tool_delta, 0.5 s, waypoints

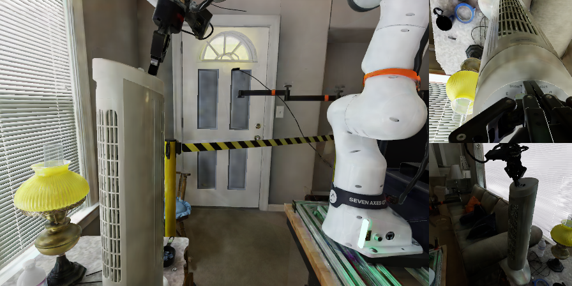R -161 -97 570, -32 95 -5, 16 0 -99, 0. Camera 634, 0 16 99, 100 0 0

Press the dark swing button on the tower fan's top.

R491502459499502499501
